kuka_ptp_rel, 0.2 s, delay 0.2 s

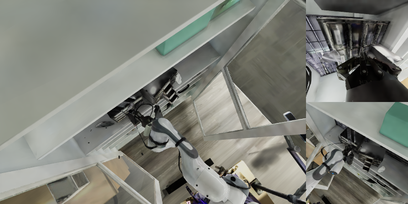R joints 9 34 8 -80 130 173 140, 845 202 91, 87 37 -34, -35 -3 -94, 8. Camera 608 194 1124, 21 -13 -97, -54 -84 0

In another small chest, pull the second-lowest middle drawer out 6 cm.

PTP_REL {A1 0.22, A2 -2.99, A3 -0.73, A4 -4.22, A5 4.25, A6 -1.25, A7 -3.73}
GRIP(0.0)
